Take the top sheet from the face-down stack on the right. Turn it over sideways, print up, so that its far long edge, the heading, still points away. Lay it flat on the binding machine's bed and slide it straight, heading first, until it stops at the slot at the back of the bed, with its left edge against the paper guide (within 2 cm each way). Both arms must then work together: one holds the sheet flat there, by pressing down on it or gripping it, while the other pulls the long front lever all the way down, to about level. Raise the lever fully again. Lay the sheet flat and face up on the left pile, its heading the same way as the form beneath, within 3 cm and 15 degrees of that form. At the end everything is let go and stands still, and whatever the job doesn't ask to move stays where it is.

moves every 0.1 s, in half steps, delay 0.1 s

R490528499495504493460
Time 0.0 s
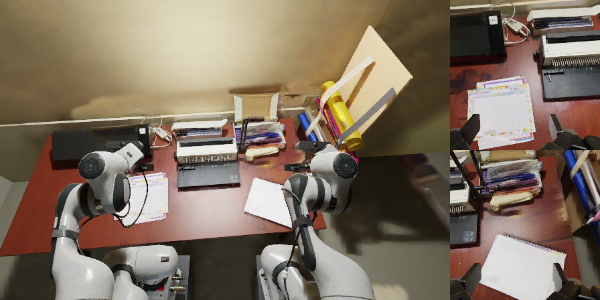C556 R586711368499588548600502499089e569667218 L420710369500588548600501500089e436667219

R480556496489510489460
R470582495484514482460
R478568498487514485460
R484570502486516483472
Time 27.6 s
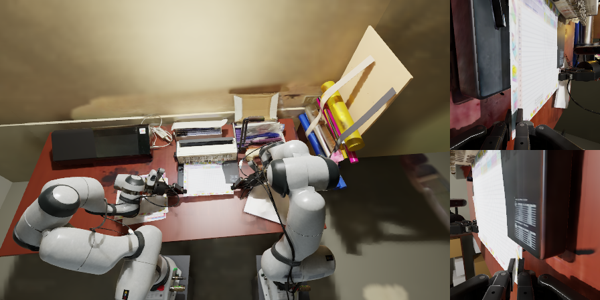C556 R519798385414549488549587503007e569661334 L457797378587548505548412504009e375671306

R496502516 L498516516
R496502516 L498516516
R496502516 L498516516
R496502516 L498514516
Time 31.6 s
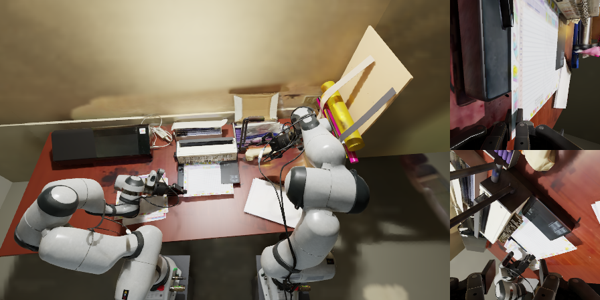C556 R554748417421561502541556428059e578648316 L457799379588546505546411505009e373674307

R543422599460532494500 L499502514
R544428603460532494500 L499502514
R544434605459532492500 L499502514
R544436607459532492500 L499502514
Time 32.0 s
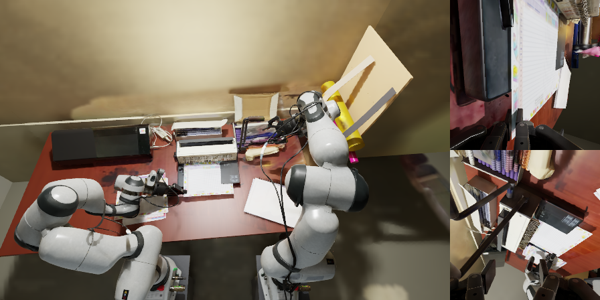C556 R561733430424564506526538411059e579650319 L457799379588546505546411505009e373674307

R540438606461530492500 L499502514
R534440606463528490500 L499502514
R494472582473518493500 L499502514
R456504558480510494500 L499502514
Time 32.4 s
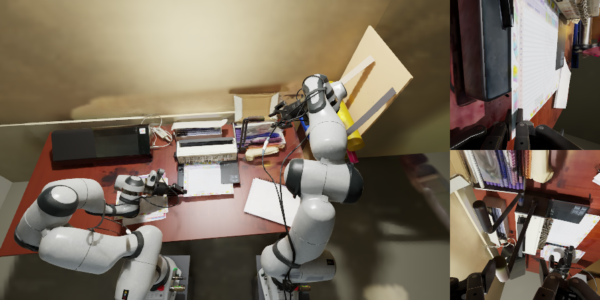C556 R567721444427568507509519402059e580655326 L457799379588546505546411505009e373674307

R436526536488502497500 L499502514
R426536521492498497500 L499502514
R430532515 L499502514
R441528512 L499502514
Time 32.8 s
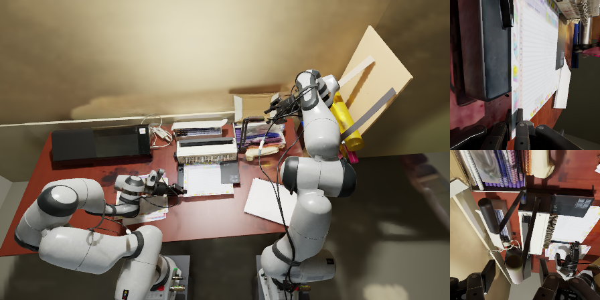C556 R560723448428570504506512401059e579658331 L457799379588546505546411505009e373674307

R449524509 L499502514
R457524506 L499502514
R464522503 L499502514
R466522503 L499502514
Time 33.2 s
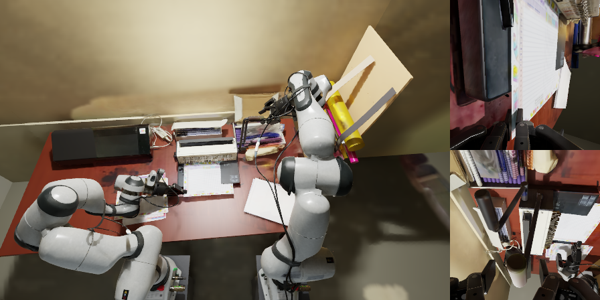C556 R554725449429570503507512401059e577658332 L457799379588546505546411505009e373674307

R466520501 L499502514
R466518501 L499502514
R466516501 L499502514
R470514501 L499502514
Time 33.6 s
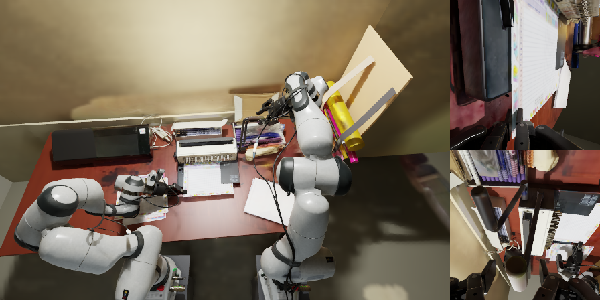C556 R552726450429570503507512401059e576658332 L457799379588546505546411505009e373674307

R474512500 L499502514
R480510500 L499502514
R482508498 L499502514
R482506498 L499502514
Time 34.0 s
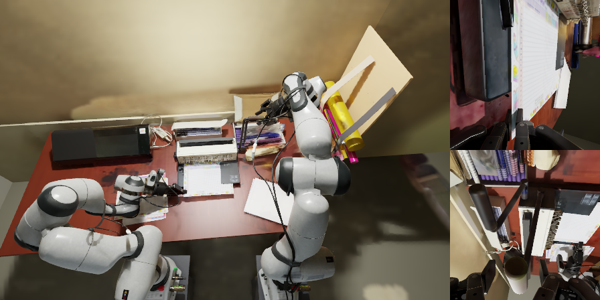C556 R550727450429570503507512401059e575658332 L457799379588546505546411505009e373674307

R482506498 L499502514
R484506498 L499502514
R488502499 L499502514
R496498500 L499502514
R500496498 L499502514
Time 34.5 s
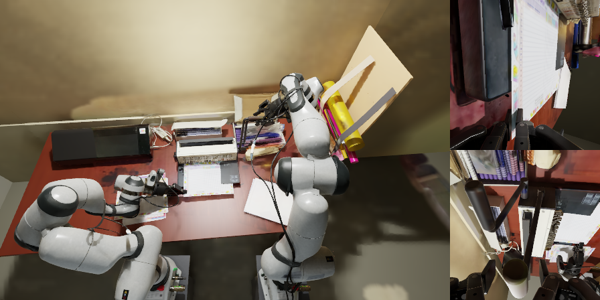C556 R548729450429571503508512401059e575658332 L457799379588546505546411505009e373674307

R504494498 L499502514
R502494498 L499502514
R500496500 L499502514
R496496500 L499502514
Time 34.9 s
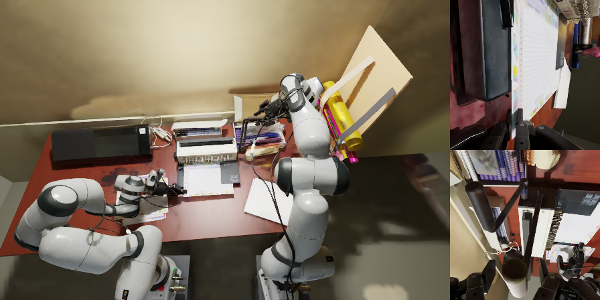C556 R549728450430571503507512401059e575658331 L457799379588546505546411505009e373674307

L499502514
L499502514
L499502514
L499502514
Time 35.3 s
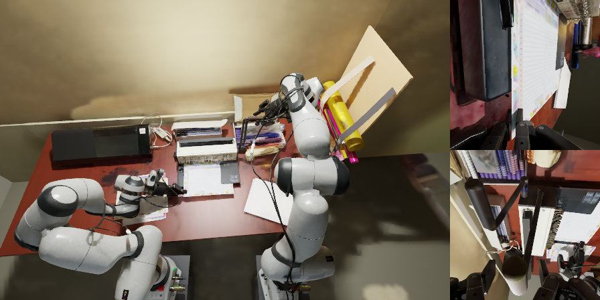C556 R548728449429570504507512401059e575658331 L457799379588546505546411505009e373674307

L499502514
L499502514
R502502500502498500471 L499502514
R502502500502500500471 L499502514
R500502500500500500473 L499502514
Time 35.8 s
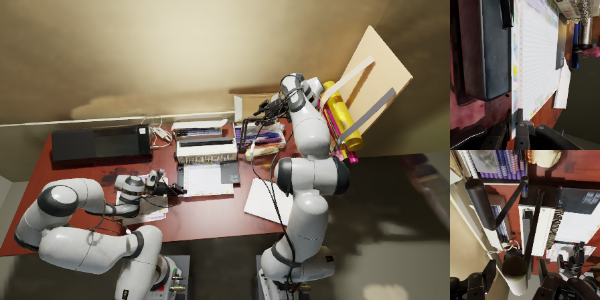C556 R548728449429570504507512401049e574658331 L457799379588546505546411505009e373674307

R500500500500500500489 L499502514
L499502514
L499502514
L499502514
L499502514
L499502514
L499502514
L499502514
R503498472508500501500 L499502514
R504498442516500502500 L499502514
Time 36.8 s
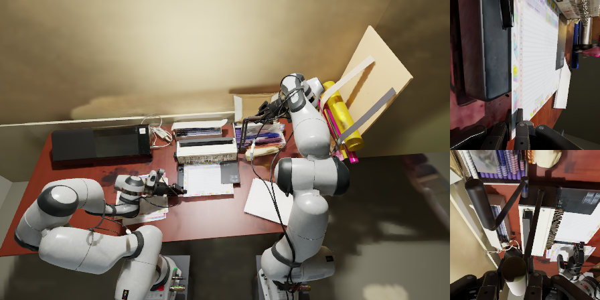C556 R548728449429570504507513401029e575657330 L457799379588546505546411505009e373674307

R504498440516500502500 L499502514
R502500418518502502500 L499502514
R503504402520500502500 L499502514
R503508390524500502500 L499502514
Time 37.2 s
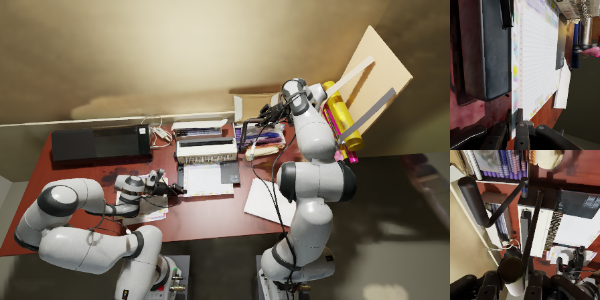C556 R549728443429569510507522403030e574652322 L457799379588546505546411505009e373674307

R501508408516500504500 L499502514
R501516406518500502500 L499502514
R501522406520500502500 L499502514
R502528400524500502500 L499502514
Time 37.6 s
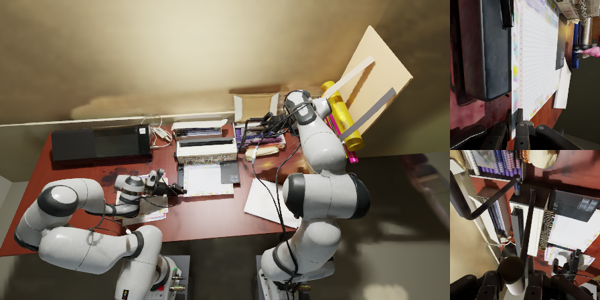C556 R550729432428567517507532406030e575645308 L457799379588546505546411505009e373674307

R500524418516500502500 L499502514
R500530414518500502500 L499502514
R500534414520500500500 L499502514
R501540408524500500500 L499502514
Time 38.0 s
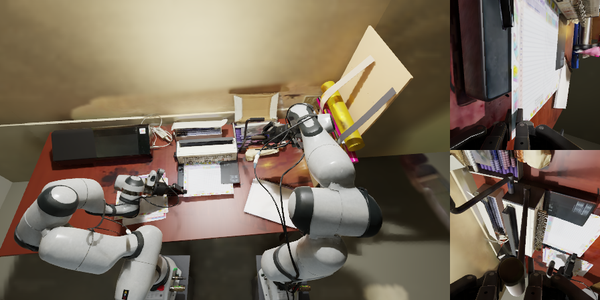C556 R551732421427564525506542410030e576641297 L457799379588546505546411505009e373674307

R499532426518500500500 L499502514
R499536424518500502500 L499502514
R501540426520500502500 L499502514
R500548420524498502500 L499502514
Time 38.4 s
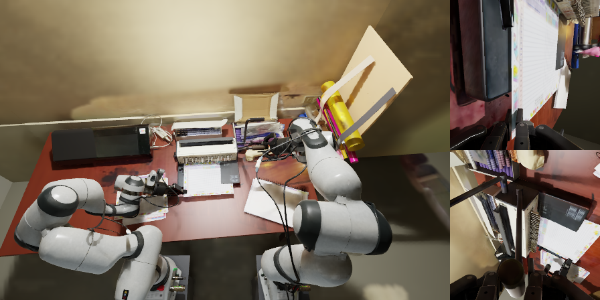C556 R551738410427560532506552414030e577640287 L457799379588546505546411505009e373674307

R500538436518498500500 L499502514
R500544436520498500500 L499502514
R500548440522500500500 L499502514
R500556434526500500500 L499502514
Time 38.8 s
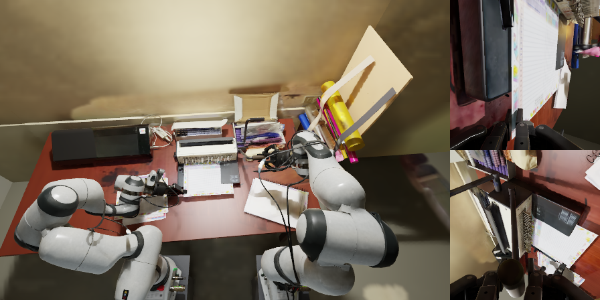C556 R551746401426556538505560421030e578639282 L457799379588546505546411505009e373674307

R499544446518498500500 L499502514
R499552448518498500500 L499502514
R498554454522498500500 L499502514
R499564450526498500500 L499502514
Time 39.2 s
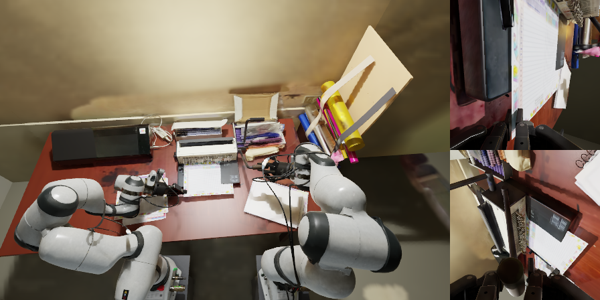C556 R552754394426551544504569428030e578639280 L457799379588546505546411505009e373674307

R500554458518498500500 L499502514
R498564462516496502500 L499502514
R497572468520496502500 L501502514
R499590468524496502500 L499502514
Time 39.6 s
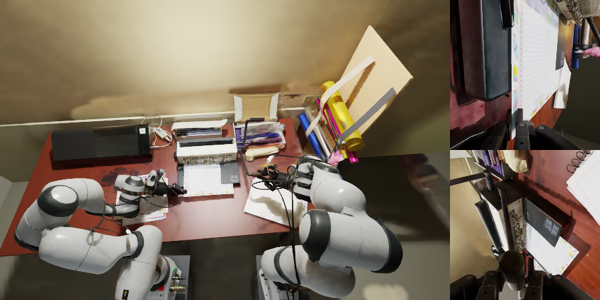C556 R552761388427545551504577436030e579640281 L457799379588546505546411505009e373674307

R498580474516496502500 L499502514
R498592476514494501500 L499502514
R498596482516494502500 L499502514
R500602484520496502500 L499502514
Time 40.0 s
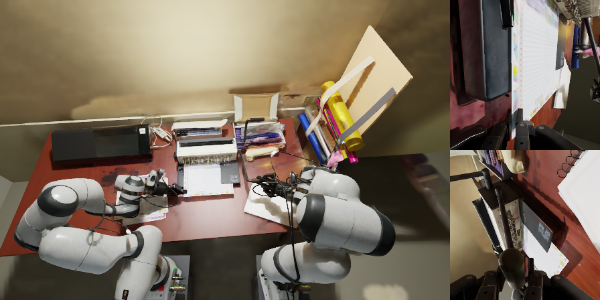C556 R551770384426538556503584446030e579641292 L457799379588546505546411505009e373674307

R501592486514496501500 L499502514
R501592490510496499500 L499502514
R502584496508494499500 L501502514
R502576500510494499500 L501502514
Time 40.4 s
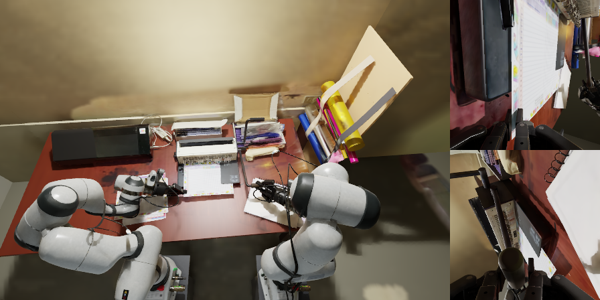C556 R551780381426532559502589454030e579645308 L457799379588546505546411505009e373674307

R502570502508496501500 L501502514
R502566504506496501500 L501502514
R502560504 L501502514
R501556506502496498500 L499502514
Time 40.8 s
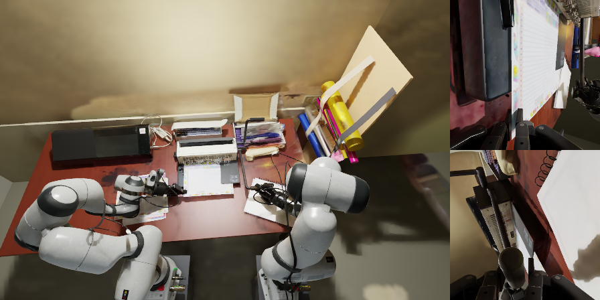C556 R551785381426528560502591459030e579650319 L457799379588546505546411505009e373674307

R501552506504496498500 L499502514
R501550506 L499502514
R501550508504498500500 L501502514
R501546506 L501502514
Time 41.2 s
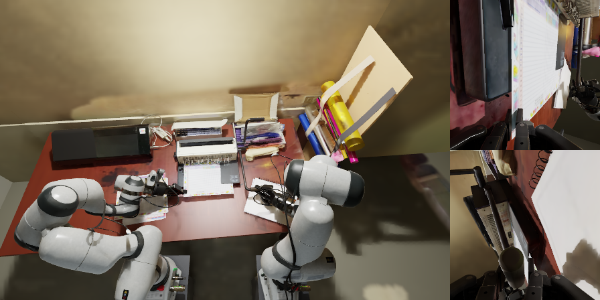C556 R551788381425527561502592462030e580653324 L457799379588546505546411505009e373674307

R501546506 L499502514
R501546506 L499502514
R501546506494496497500 L499502514
R503546506494496497500 L499502514
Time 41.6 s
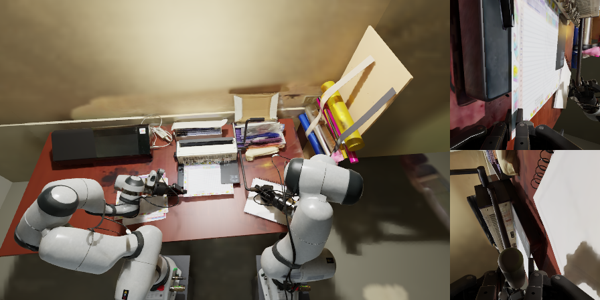C556 R551788381425524562501593464030e580653325 L457799379588546505546411505009e373674307

R503546506494496497500 L499502514
R501546506494496497500 L499502514
R501546506494496497500 L499502514
R504516504486496497500 L499502514
R504484504478496496500 L499502514
R505440511464496495500 L499502514
R504396516456496494500 L499502514
R503354532456498494500 L501502514
R502328540460500494500 L501502514
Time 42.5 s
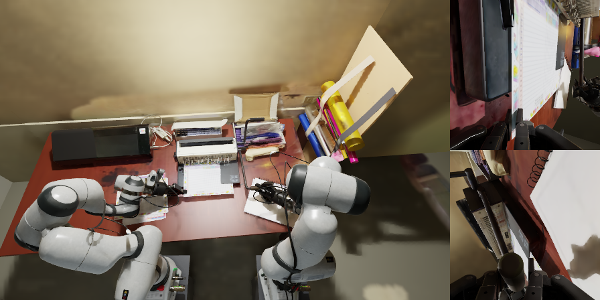C556 R551783382424536555503586449030e579647313 L457799379588546505546411505009e373674307

R499328548460502494500 L501502514
R497342554460502494500 L501502514
R496362566458500494500 L501502514
R495378578456498494500 L501502514
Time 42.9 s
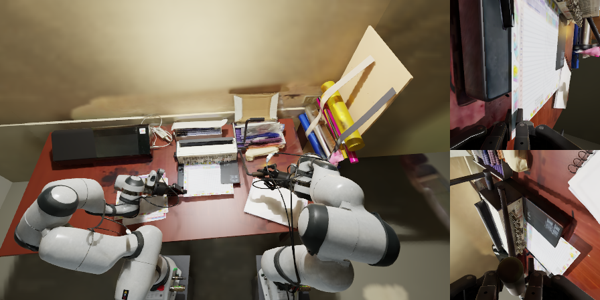C556 R552758390425546548503574433030e579640283 L457799379588546505546411505009e373674307

R495394596454498494500 L501502514
R495406612454498494500 L501502514
R494418626454498494500 L501502514
R493430638452496493500 L501502514
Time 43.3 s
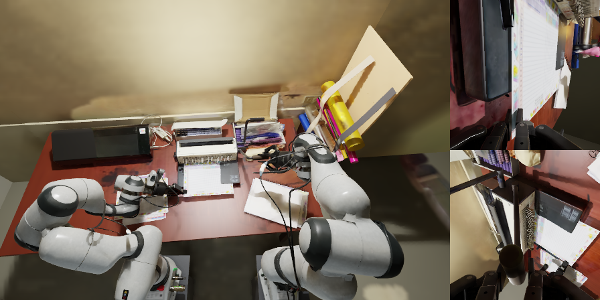C556 R551739402426556538503560420030e578639278 L457799379588546505546411505009e373674307

R495458636454494494500 L501502514
R495478632456494494500 L501502514
R496492626460494494500 L501502514
R499506592469496493500 L501502514
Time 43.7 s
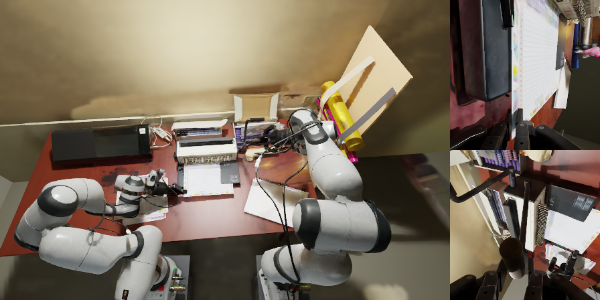C556 R549728418426562528504544411030e576640291 L457799379588546505546411505009e373674307

R499508590469496491500 L501502514
R499508590469496491500 L501502514
R499502594467496493500 L501502514
R500504582473496493500 L501502514
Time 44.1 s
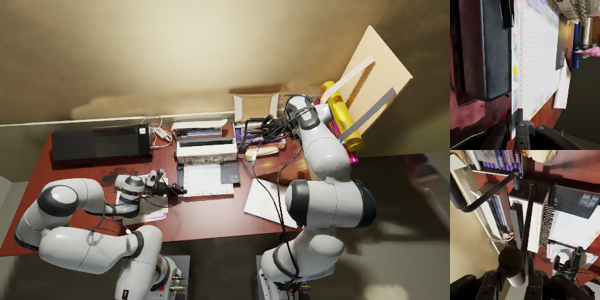C556 R549727430427565520504533406030e575644305 L457799379588546505546411505009e373674307

R503510579474496494500 L501502514
R505516569475496492500 L501502514
R508516561477496492500 L501502514
R511516553479496492500 L501502514
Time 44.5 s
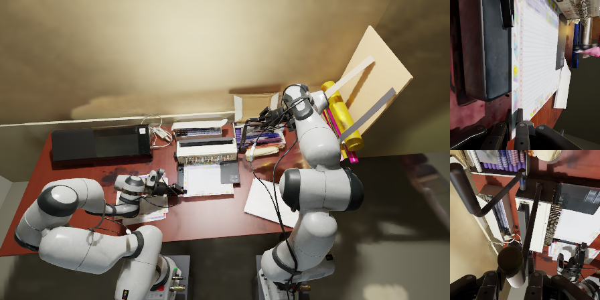C556 R547726440427567514505525403030e574648316 L457799379588546505546411505009e373674307

R512516545480496494500 L501502514
R513516537482498494500 L501502514
R513516533482498494500 L501502514
R513516531485498493500 L501502514
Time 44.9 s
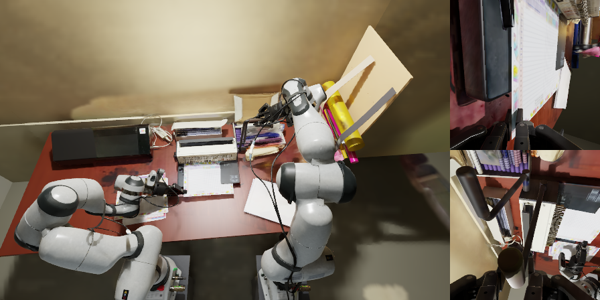C556 R547726445427567510506520402030e574652324 L457799379588546505546411505009e373674307

R513514529485498493500 L501502514
R513514529485498493500 L501502514
R512514521486498495500 L501502514
R513514515488498495500 L501502514
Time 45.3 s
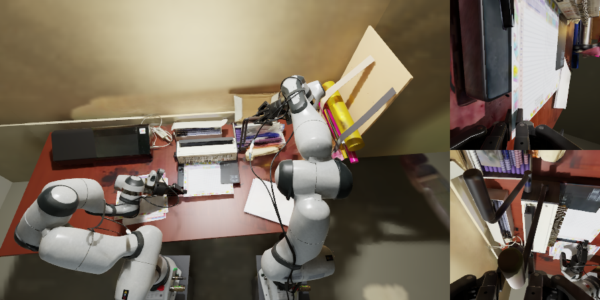C556 R546726448427568508506517402030e574655327 L457799379588546505546411505009e373674307

R513514511488498495500 L501502514
R513512509490498495500 L501502514
R511510507490498495500 L501502514
R511510507490498495500 L501502514
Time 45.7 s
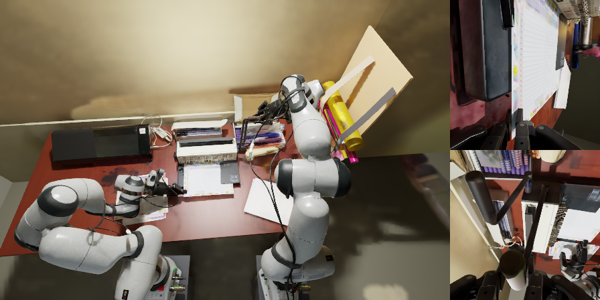C556 R547727449427568506506516401030e574656329 L457799379588546505546411505009e373674307

R509508509492498495500 L501502514
R507506511 L501502514
R503500508 L501502514
R499496506 L501502514
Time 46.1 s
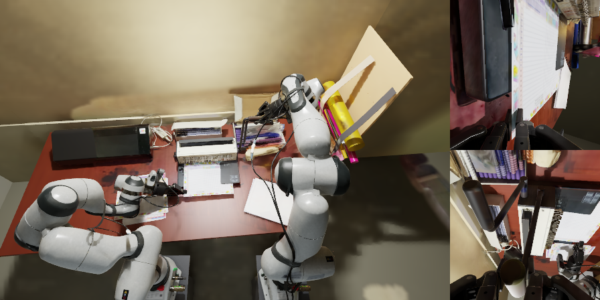C556 R548729449429570503507512401030e575658331 L457799379588546505546411505009e373674307

R498494502 L501502514
R498492500 L501502514
R498494500 L501502514
R498494500 L501502514
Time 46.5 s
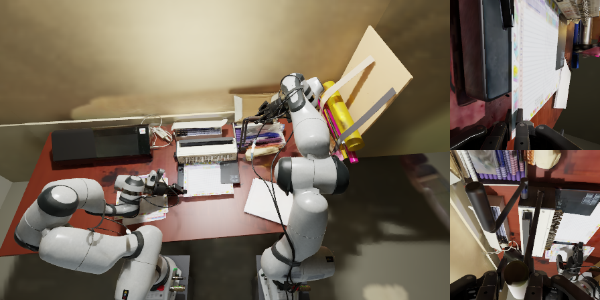C556 R548729450429570502508511401030e575659332 L457799379588546505546411505009e373674307

R498494500 L501502514
R498494500 L501502514
R498494500 L501502514
R498494500 L501502514
R498494500 L501502514
R498494500 L501502514
R498494500 L501502514
R498494500 L501502514
R498494500502502500524 L505494486
R498494500502502500524 L512486457504500500491
R498494500502502500523 L512486455
R517482494500500502510 L517474429504502500491
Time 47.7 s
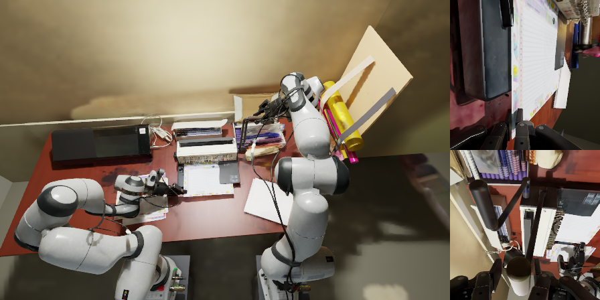C556 R548727451429570504507513401049e575658332 L457798378589546505546411505009e373674306

R537474491 L517466407504504498491
R541478492 L513470411
R549472489 L507454408505504494492
R551470489 L501438410503504490493
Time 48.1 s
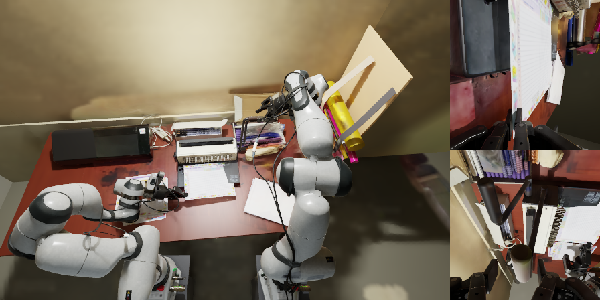C556 R551722450429570505506514401054e576657330 L459794372590543505543410505007e372672299

R551470487 L499422407504504484493
R539480490 L497438421503504488494e533446425
R546480480494498497500 L483442424503502488495e537448423
R553480469494498497500 L475442423503502486500
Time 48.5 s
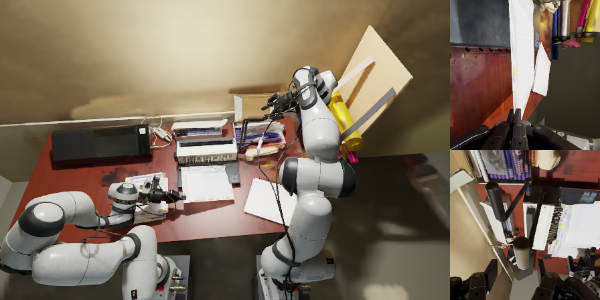C556 R558716450428569506506515401054e578657330 L459784364593535505535407504003e374667289

R551484467494496497500 L475450429503502488500
R556484461494496497500 L452468439505502492500
R556486457496496496500 L435484448504504496498
R557488455496496496500 L424492457504504496498
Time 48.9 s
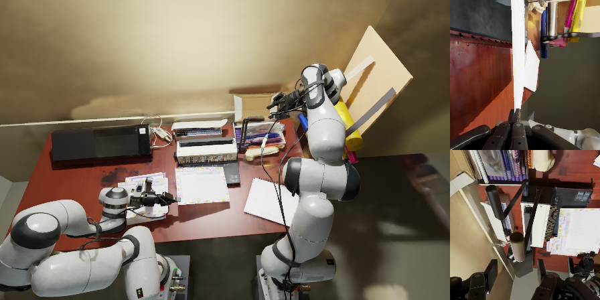C556 R564711446428569506505514401054e580656328 L452777359595529506529404505002e375664280

R544496462496494496500 L413494466504504496498
R529506471496494496500 L408494473506502497498
R516516477496494496500 L406492475506502497498
R510522483496494496500 L432490477506502497498e498502478
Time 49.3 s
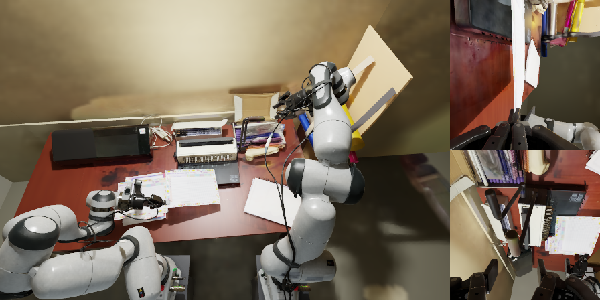C556 R569707444428569507504514401054e582654326 L438778356596529506528404505002e376664277

R508522483496494498500 L434488480506504497498e494508477
R508522483496494498500 L431488481507502495498
R507520487498494498500 L423486485505502492498
R507514493 L439486488505500490498
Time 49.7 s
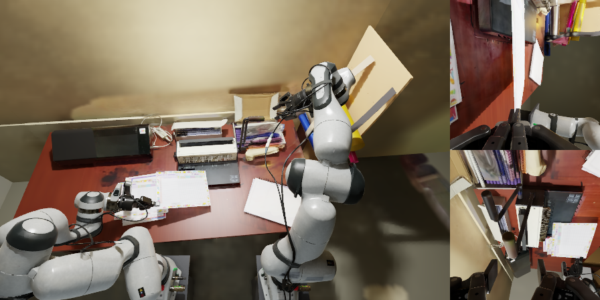C556 R569709442428570505505512401054e582654326 L426779354595530505530405504002e375665275

R506508497 L437484490505500490498
R504504500 L434484494505500488498
L424484493505502488498e464546472
L440486496505502488498e468544475
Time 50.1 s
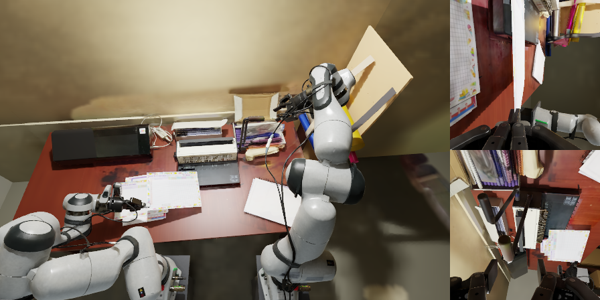C556 R570710441429570504507512401054e582654326 L414779353595530506530405504002e373667274

R498502504 L438486498505500488498
R498502504 L434484500507500487498
R498502504 L422484497507500487498
R500502504 L438484498505502488498
